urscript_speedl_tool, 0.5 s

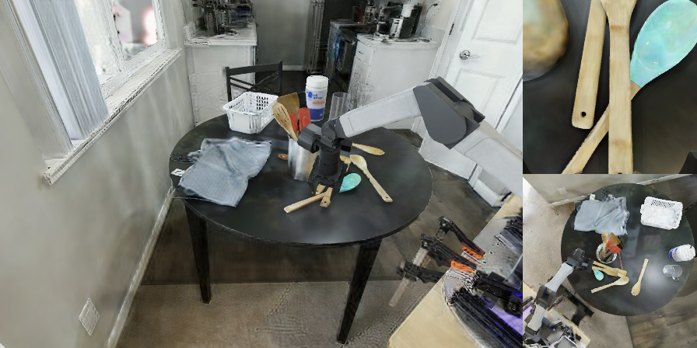R 201 557 704, 15 92 36, 90 2 -43, 49. Camera 601, 1 56 83, 100 -1 0

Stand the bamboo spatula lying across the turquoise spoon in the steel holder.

speedl(in_tool([0.000, 0.000, 0.001, 0.00, 0.00, 0.00]), a=5)
rq_move(84)
